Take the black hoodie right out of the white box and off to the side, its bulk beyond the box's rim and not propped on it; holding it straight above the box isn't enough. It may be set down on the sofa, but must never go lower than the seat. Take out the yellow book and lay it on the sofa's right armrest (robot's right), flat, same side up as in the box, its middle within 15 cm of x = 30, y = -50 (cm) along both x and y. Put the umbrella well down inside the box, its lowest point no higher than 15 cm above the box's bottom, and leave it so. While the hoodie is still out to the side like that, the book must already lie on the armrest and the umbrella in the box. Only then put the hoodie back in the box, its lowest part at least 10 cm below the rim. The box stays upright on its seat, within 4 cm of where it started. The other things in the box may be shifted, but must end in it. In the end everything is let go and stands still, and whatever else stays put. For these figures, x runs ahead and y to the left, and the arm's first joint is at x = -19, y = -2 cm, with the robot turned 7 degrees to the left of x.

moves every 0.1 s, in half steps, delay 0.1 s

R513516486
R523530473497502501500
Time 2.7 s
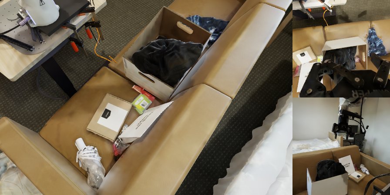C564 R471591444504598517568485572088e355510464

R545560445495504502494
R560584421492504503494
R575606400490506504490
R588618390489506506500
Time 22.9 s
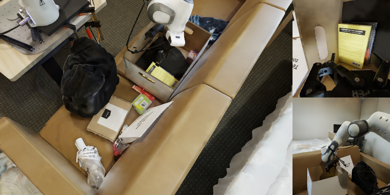C564 R516705403479596484549524584087e439568438

R513524521
R507524518
R503520512
R502514505
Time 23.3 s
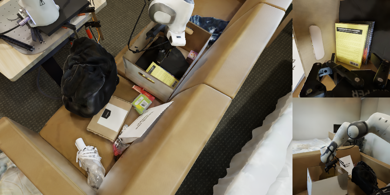C564 R518707405479597485550524583087e440570439

R501504498
R500498496
R500494496
R500494500
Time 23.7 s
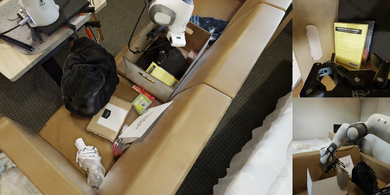C564 R518708405479597484550524583087e441572440

R497496501
R497498503
R497498503
R497498503
R497498503
R497498503
R497498503
R497498503
R497498503
R497498503
R497496503
R497496503
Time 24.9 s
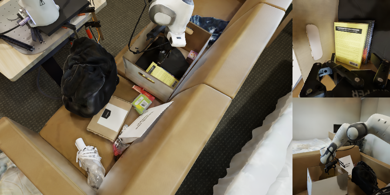C564 R518708405480597485550524583087e440572440

R497496501
R496498500
R496498500
R496498500
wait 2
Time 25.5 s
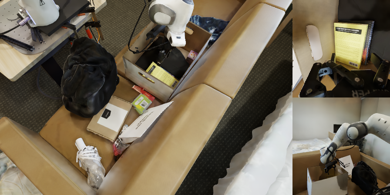C564 R518708405479597485550524583087e440571440

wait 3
R498522506501500503500
R495542511
R493570517502502505500
R493594521502502505500
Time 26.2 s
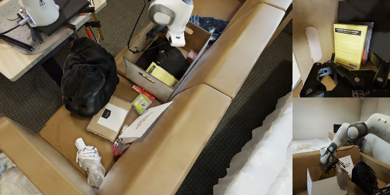C564 R516710407478597486550523584087e441573440

R498598519502502505500
R504604517502504505500
R507606514501506503500
R511590509499506502500
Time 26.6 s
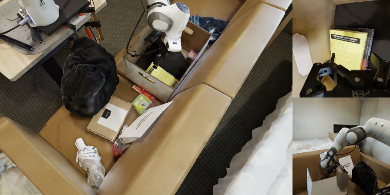C564 R513722410475596488548524584087e442581440

R509586504499506502500
R509578499499506502500
R510564498498506499500
R509558495498506499500
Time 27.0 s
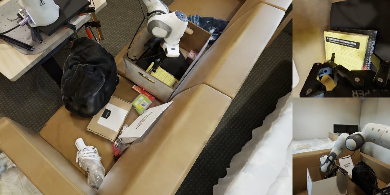C564 R511732411473596488548524584087e443589440

R508550492498506499500
R508546492498506499500
R507542494499506497500
R507540494
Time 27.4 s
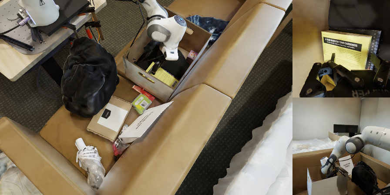C564 R511737410473595488548524584087e442594439

R510534498
R510534498
R512534498
R510534498
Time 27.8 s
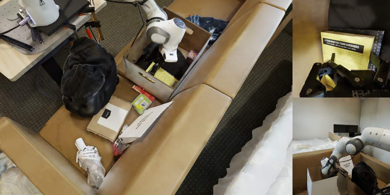C564 R510739410472595489548524584087e442596439

R510534498
R512530498
R512528497
R512524497
